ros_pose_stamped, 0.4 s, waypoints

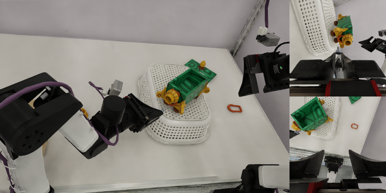R 219 -300 267, 56 11 -82, 18 -98 0, 90. L 236 -37 133, 61 -78 -13, -13 -26 96, 20. Camera -249 190 731, 66 -24 -71, -15 -97 19
right_pose: {position: {x: 0.2187, y: -0.3002, z: 0.2667}, orientation: {x: -0.950, y: -0.087, z: -0.299, w: 0.028}}
right_gripper: {position: 0.0904}
left_pose: {position: {x: 0.2361, y: -0.0369, z: 0.1334}, orientation: {x: 0.737, y: 0.148, z: 0.293, w: 0.591}}
left_gripper: {position: 0.0201}

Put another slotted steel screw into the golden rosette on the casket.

right_pose: {position: {x: 0.2186, y: -0.3002, z: 0.2665}, orientation: {x: -0.950, y: -0.087, z: -0.299, w: 0.028}}
right_gripper: {position: 0.0906}
left_pose: {position: {x: 0.2438, y: -0.0370, z: 0.1662}, orientation: {x: 0.695, y: 0.153, z: 0.315, w: 0.628}}
left_gripper: {position: 0.0000}
